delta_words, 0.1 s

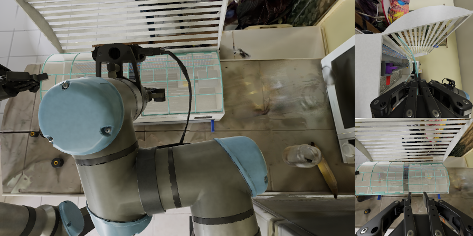R -113 467 167, -2 91 42, 100 0 4, 36. L -487 614 281, 95 6 29, 6 -100 1, 3. Camera 852, -5 98 21, 100 5 0

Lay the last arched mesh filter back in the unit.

R right 0 tipaway 0 open 1 L right 13 down 14 away 2 tipaway 0 close 3
